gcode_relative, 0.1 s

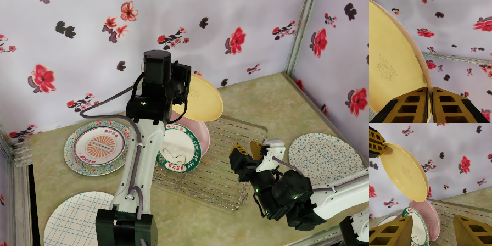R 264 -75 284, 99 -5 8, -3 -96 -27, 43. L 448 16 406, 68 -66 -32, 25 -19 95, 4. Camera -196 262 964, 64 -24 -73, -35 -94 0

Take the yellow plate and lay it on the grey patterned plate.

T1 G91 G1 X-1.1 Y-0.8 Z1.4 A-0.2 B-0.3 C-0.6 S42.1
T2 G91 G1 X-8.6 Y-6.6 Z-1.3 A0.8 B1.5 C0.6 S0.0
